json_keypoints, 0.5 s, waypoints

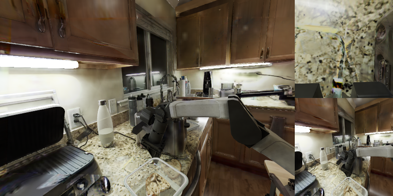R 534 0 15, 35 10 -93, 18 -98 -4, 12. Camera 282 419 393, 56 -81 -18, -83 -56 -6
{"arm": {"points": [492.4, -11.8, 126.5, 531.6, 15.7, 15.3, 537.3, -15.8, 14.1]}}

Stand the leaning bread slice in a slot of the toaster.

{"arm": {"points": [486.9, -10.8, 126.5, 521.9, 17.7, 14.1, 527.6, -14.0, 12.5]}}
